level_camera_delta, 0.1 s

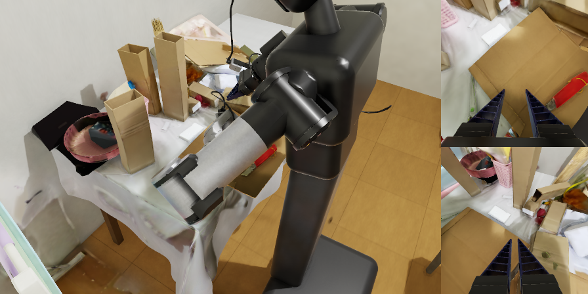R 31 803 1099, -73 68 3, 4 0 100, 15. L 10 850 842, -12 81 57, 98 1 19, 47. Camera 928, 0 70 72, 100 0 0

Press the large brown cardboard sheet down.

R498504484499497499499 L495500500501495500501
